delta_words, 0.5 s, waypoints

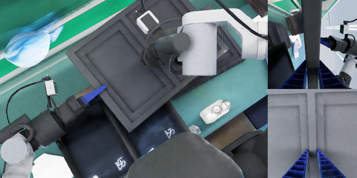R 52 731 327, -32 87 38, 77 0 64, 24. L -89 748 218, 76 -1 65, 11 -98 -14, 24. Camera 1124, 0 96 28, 100 0 0

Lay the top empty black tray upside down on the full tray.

R right 11 up 21 near 1 tipnear 2 cw 2 tipleft 3 open 16 L left 2 up 1 near 7 tipnear 3 tipright 2 close 18
